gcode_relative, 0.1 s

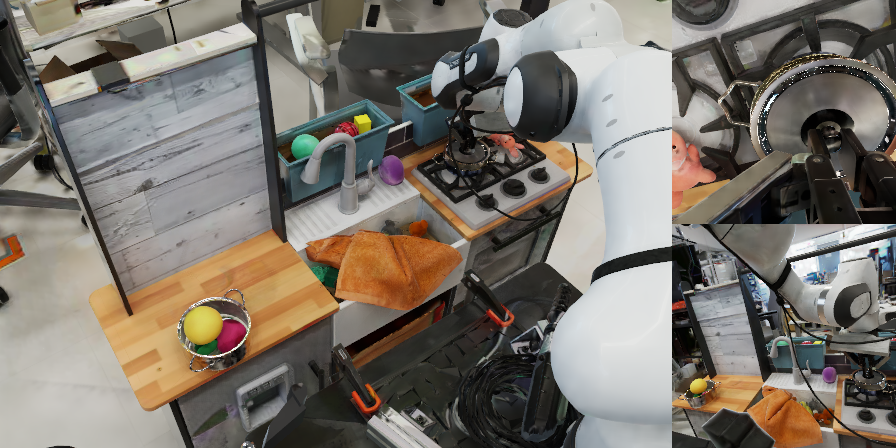R 691 -395 103, 19 -6 -98, 28 96 -1, 16. Camera -83 422 992, 59 -36 -72, -52 -85 0

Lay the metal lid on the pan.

G91 G1 X-0.4 Y0.2 Z-0.9 A-0.2 B-0.1 C0.1 S0.5
